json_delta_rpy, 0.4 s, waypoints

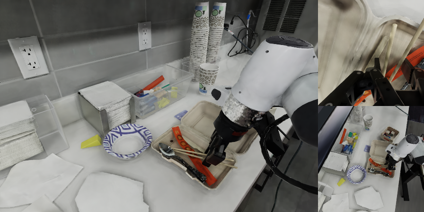R 461 119 28, 25 5 -97, -20 98 0, 39. Camera 393 495 431, 45 -71 -54, -84 -54 1

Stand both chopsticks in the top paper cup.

{"arm": {"position": {"x": -0.4, "y": -4.9, "z": 1.0}, "rotation": {"roll": 0.0, "pitch": 0.0, "yaw": -2.5}, "grip": 0.00}}
